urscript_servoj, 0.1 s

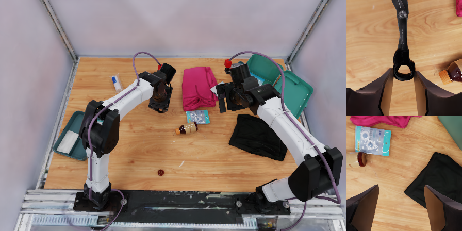R joints 23 82 76 -46 6 7, 330 -180 201, 58 14 -80, 24 -97 1, 65. L joints -31 114 94 -49 -7 -18, 375 91 94, 35 -7 -93, -21 -98 -1, 30. Camera -170 18 979, 50 2 -87, 2 -100 -1
servoj([0.4079, 1.4293, 1.3194, -0.8111, 0.1063, 0.1204]) # right
rq_move(62) # right
servoj([-0.5395, 1.9933, 1.6379, -0.8595, -0.1273, -0.3059]) # left
rq_move(166) # left

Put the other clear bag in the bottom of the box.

servoj([0.4898, 1.4079, 1.2596, -0.7771, 0.1443, 0.1556]) # right
rq_move(80) # right
servoj([-0.4833, 1.8935, 1.4813, -0.7831, -0.1034, -0.2352]) # left
rq_move(255) # left
